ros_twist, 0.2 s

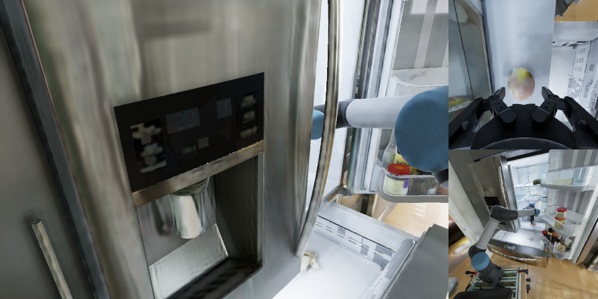R 788 -193 74, -1 0 -100, -100 0 1, 85. Camera 276 540 617, 66 -61 -43, -69 -72 -5

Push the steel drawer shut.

twist: {linear: {x: -0.001, y: 0.000, z: -0.002}, angular: {x: 0.00, y: 0.00, z: 0.00}}
gripper: {position: 0.085}
